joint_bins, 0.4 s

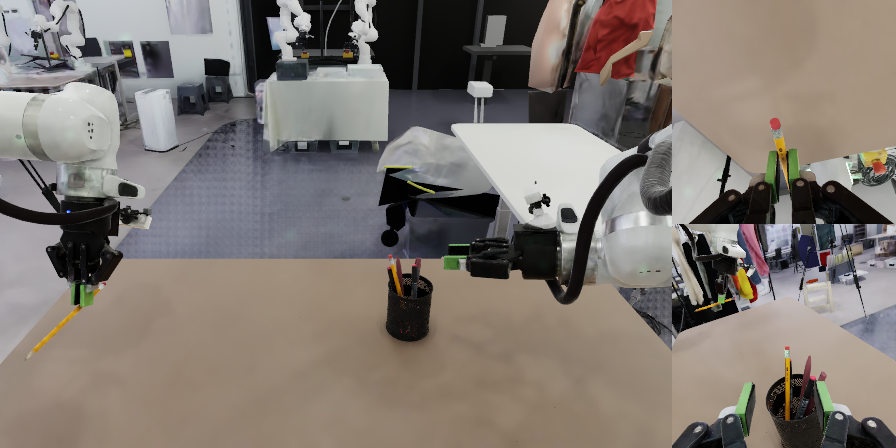R joints 6 11 -8 -129 97 106 -126, 585 -204 172, 30 94 -17, 93 -33 -19, 52. L joints -6 16 6 -99 3 92 14, 526 421 129, -40 8 -91, -23 -97 2, 6. Camera -108 -11 593, 89 1 -46, 1 -100 -1

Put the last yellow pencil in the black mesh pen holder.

122 116 122 124 116 121 136 254 122 120 121 130 119 131 124 1
